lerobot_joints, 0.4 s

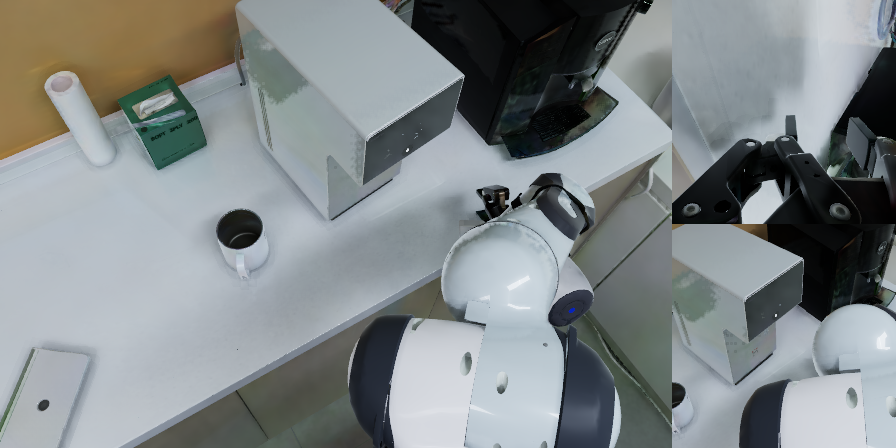R joints -27 33 -21 -115 127 144 -50, 518 -489 47, 79 -26 -55, 53 -16 83, 40. Camera 155 26 1019, 41 -23 -88, -48 -88 0
{"j1.pos": -27.3, "j2.pos": 33.1, "j3.pos": -21.1, "j4.pos": -114.6, "j5.pos": 127.2, "j6.pos": 143.7, "j7.pos": -50.4, "grip.pos": 48}

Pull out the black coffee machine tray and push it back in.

{"j1.pos": -30.2, "j2.pos": 39.8, "j3.pos": -21.9, "j4.pos": -104.0, "j5.pos": 127.7, "j6.pos": 146.0, "j7.pos": -44.7, "grip.pos": 48}
